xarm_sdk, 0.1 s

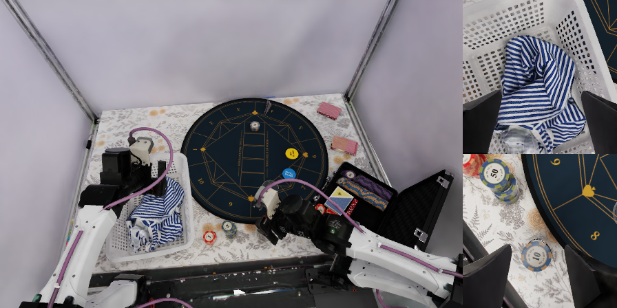R 164 -90 119, 47 62 -63, 80 -60 0, 59. L 306 245 185, 67 -22 -71, -28 -96 3, 88. Camera -101 15 930, 54 -3 -84, -9 -100 -2
right.set_servo_cartesian([163.7, -89.7, 118.9, -180.0, -51.2, 53.1])
right.set_gripper_position(573)
left.set_servo_cartesian([305.6, 244.8, 185.3, 177.3, -44.6, -14.4])
left.set_gripper_position(850)

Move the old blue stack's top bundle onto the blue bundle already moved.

right.set_servo_cartesian([161.5, -92.7, 109.7, -179.2, -50.1, 51.3])
right.set_gripper_position(579)
left.set_servo_cartesian([305.7, 244.8, 185.4, 177.3, -44.7, -14.4])
